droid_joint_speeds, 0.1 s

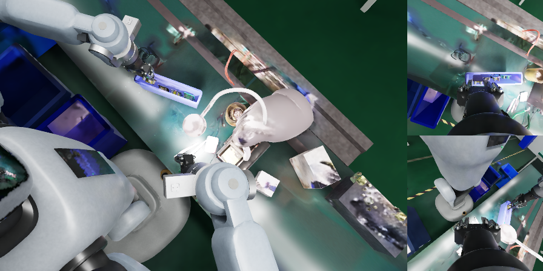R joints -130 -20 101 135 26 -6 -67, 226 -101 247, -15 39 -91, 63 74 22, 44. L joints -7 -22 52 -123 -159 8 -77, 357 226 114, 11 -5 -99, 43 -90 9, 41. Camera 247 -193 1010, 13 14 -98, 74 -68 0

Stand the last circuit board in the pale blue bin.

[0.00, 0.00, 0.00, 0.00, 0.00, 0.00, 0.00, 0.56, 0.03, -0.14, 0.05, 0.14, 0.01, -0.03, -0.06, 0.85]
